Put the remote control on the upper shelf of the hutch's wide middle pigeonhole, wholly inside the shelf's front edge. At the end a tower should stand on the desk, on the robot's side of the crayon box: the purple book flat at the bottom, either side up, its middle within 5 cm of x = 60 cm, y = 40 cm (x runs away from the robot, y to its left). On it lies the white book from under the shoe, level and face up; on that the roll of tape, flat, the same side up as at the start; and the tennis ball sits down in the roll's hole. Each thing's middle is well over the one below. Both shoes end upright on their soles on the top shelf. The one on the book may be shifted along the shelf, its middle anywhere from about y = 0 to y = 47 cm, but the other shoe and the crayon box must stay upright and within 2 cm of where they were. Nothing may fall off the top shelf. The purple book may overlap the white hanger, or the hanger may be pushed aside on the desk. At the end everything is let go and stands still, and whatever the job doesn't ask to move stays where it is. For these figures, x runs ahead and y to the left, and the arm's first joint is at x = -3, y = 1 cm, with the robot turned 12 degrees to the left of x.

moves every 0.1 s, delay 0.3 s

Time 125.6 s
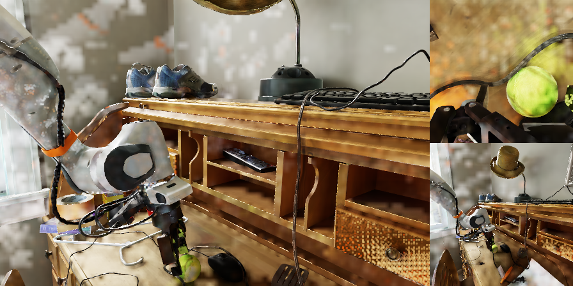C512 R482609404526596495508503600083e389482344

R511507508503499498500
R510505508503499498500
R510505508503499498500
R510505508503499498500
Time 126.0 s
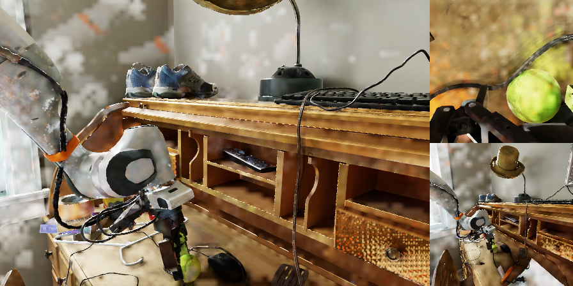C512 R483612404526596495508503600083e390484344

R508505506
R506504504
R503503503
R501500502
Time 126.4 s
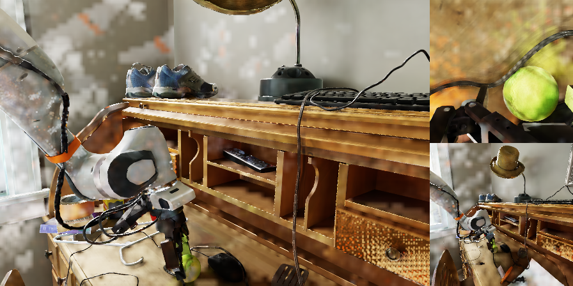C512 R484612406527596497507501600083e391485344

R499499501
R498498501
R498498500
R497499500
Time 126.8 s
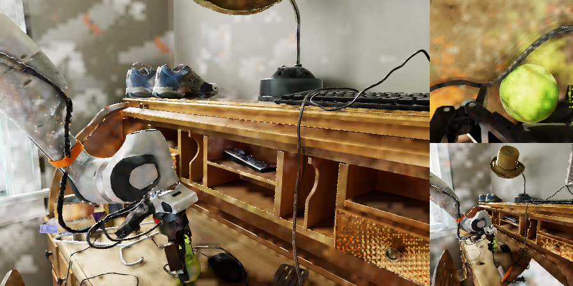C512 R486613406528596498507500600083e392487345

R497499500
R498499499
R498499499
R498499498
R498499498
R498499498499500500460
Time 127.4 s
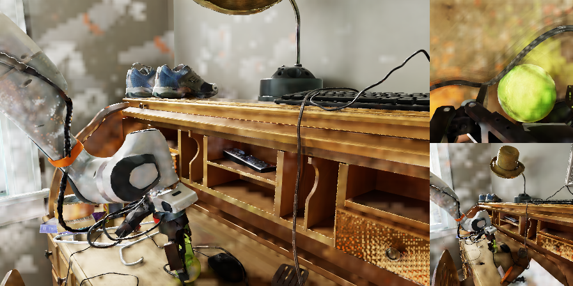C512 R486613407528596498507500600083e392487345

R498499498499500500460
R498499498499500500460
R498499498500500500460
R498499498500500500460
R498499498500500500460
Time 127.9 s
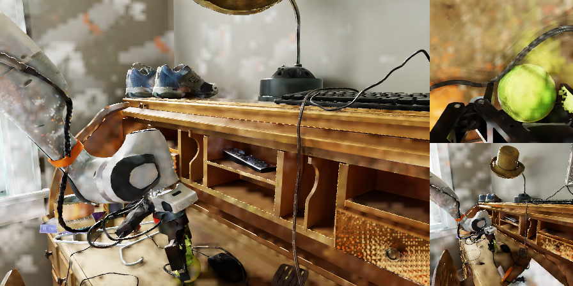C512 R486613407528596498507500600066e392487345

R498499498500500500460
R498499498
R499499499
hold
